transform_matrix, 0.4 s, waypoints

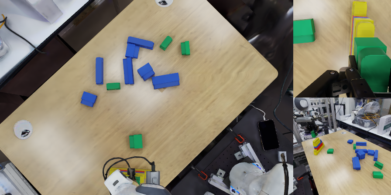R 380 337 218, -1 -1 -100, -69 72 0, 32. Camera 520 119 1339, 5 -5 -100, -71 -70 0
matrix: -0.725 -0.689 -0.014 0.380 -0.689 0.725 -0.013 0.337 0.019 0.001 -1.000 0.218; gripper: 0.032

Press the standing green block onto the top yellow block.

matrix: -0.749 -0.663 -0.005 0.388 -0.663 0.749 -0.005 0.351 0.007 0.000 -1.000 0.175; gripper: 0.000
